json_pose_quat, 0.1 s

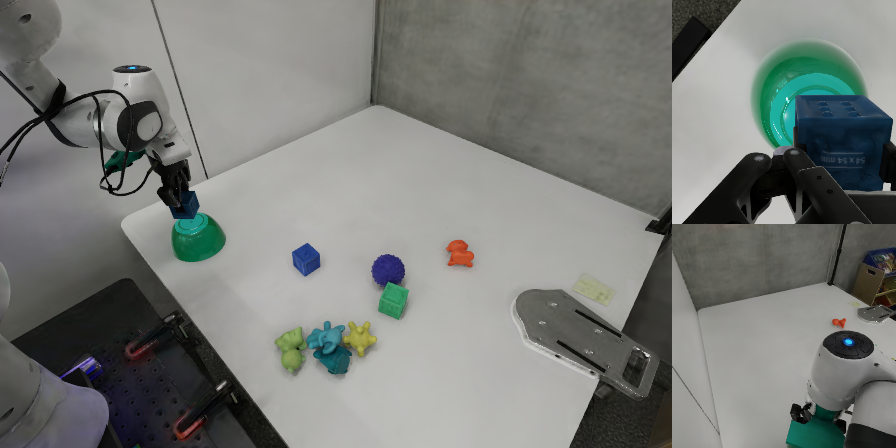R 399 381 146, 0 3 -100, 73 68 2, 48. Camera 177 -394 723, 52 51 -68, 70 -72 0
{"arm": {"position": [0.399, 0.381, 0.146], "rotation": [0.006, -0.398, -0.917, -0.016], "gripper": 0.048}}

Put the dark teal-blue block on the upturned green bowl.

{"arm": {"position": [0.398, 0.375, 0.124], "rotation": [0.001, -0.398, -0.918, 0.002], "gripper": 0.007}}
